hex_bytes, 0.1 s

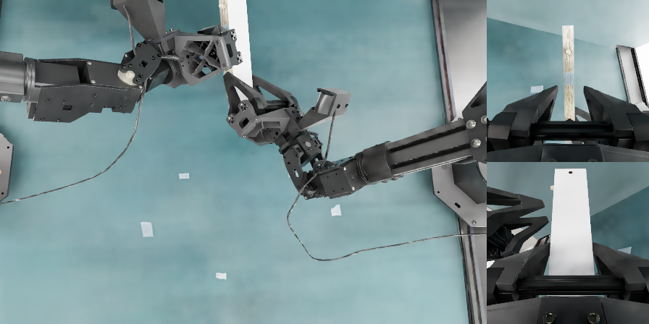R 31 643 280, -53 8 84, 60 73 32, 53. L -6 591 318, 52 57 64, 81 -58 -14, 34. Camera 769, 5 98 21, 100 -5 0

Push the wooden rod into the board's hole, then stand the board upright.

8008008008008008006C57F480482C800800800814
